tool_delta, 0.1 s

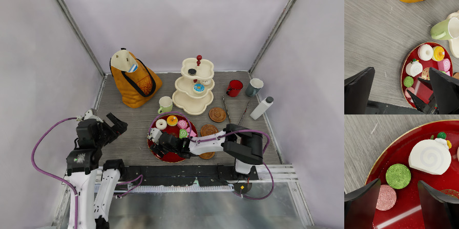R -98 811 260, -71 62 34, 44 0 90, 58. L -275 636 289, -2 60 80, 80 -47 37, 86. Camera 854, -2 87 50, 100 2 0

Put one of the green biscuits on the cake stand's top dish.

R498501509500502501501 L500500500500500500500
